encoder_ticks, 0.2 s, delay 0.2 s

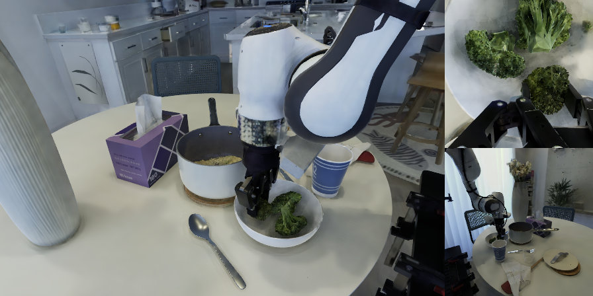R joints 10 21 4 -137 -5 158 20, 485 130 47, 0 0 -100, 3 100 0, 43. Camera 302 503 435, 50 -70 -51, -82 -57 -3
2162,2288,2096,495,1991,3844,2270,43

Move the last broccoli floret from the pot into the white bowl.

2162,2280,2097,489,1992,3839,2269,4
